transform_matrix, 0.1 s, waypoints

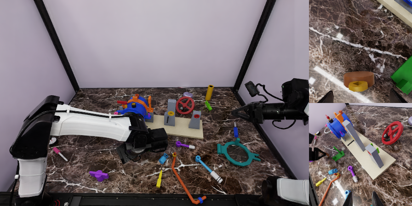R 262 -327 217, 46 76 -47, 67 -64 -38, 24. L 190 92 61, 42 26 -87, 54 -84 1, 74. Camera -173 -25 634, 76 3 -65, 2 -100 -2
right matrix: 0.589 0.667 0.455 0.262 0.138 -0.639 0.757 -0.327 0.796 -0.383 -0.469 0.217; gripper: 0.024
left matrix: 0.726 0.542 0.424 0.190 0.474 -0.841 0.261 0.092 0.498 0.011 -0.867 0.061; gripper: 0.074

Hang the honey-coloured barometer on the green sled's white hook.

right matrix: 0.586 0.672 0.453 0.261 0.138 -0.634 0.761 -0.327 0.798 -0.384 -0.464 0.218
left matrix: 0.728 0.543 0.419 0.189 0.468 -0.840 0.276 0.094 0.502 -0.005 -0.865 0.058
